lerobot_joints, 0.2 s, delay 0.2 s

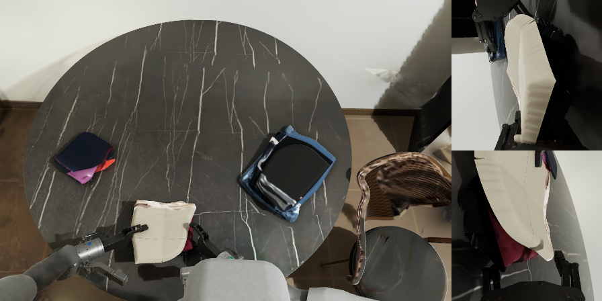R joints 22 23 -84 -95 -30 28 -9, 326 146 56, 61 70 -37, 53 -1 85, 72. L joints -26 81 86 -85 47 -26 44, 322 307 66, 52 -76 -38, -29 26 -92, 33. Camera 19 34 1240, 47 2 -88, 8 -100 2
{"right_j1.pos": 21.6, "right_j2.pos": 23.1, "right_j3.pos": -84.2, "right_j4.pos": -94.8, "right_j5.pos": -29.7, "right_j6.pos": 28.5, "right_j7.pos": -9.0, "right_grip.pos": 99, "left_j1.pos": -26.2, "left_j2.pos": 81.3, "left_j3.pos": 85.7, "left_j4.pos": -84.8, "left_j5.pos": 46.8, "left_j6.pos": -26.3, "left_j7.pos": 44.1, "left_grip.pos": 45}

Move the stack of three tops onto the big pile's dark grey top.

{"right_j1.pos": 27.4, "right_j2.pos": 23.9, "right_j3.pos": -88.2, "right_j4.pos": -93.7, "right_j5.pos": -34.9, "right_j6.pos": 25.8, "right_j7.pos": -5.2, "right_grip.pos": 100, "left_j1.pos": -26.2, "left_j2.pos": 81.3, "left_j3.pos": 85.7, "left_j4.pos": -84.8, "left_j5.pos": 46.8, "left_j6.pos": -26.3, "left_j7.pos": 44.1, "left_grip.pos": 37}
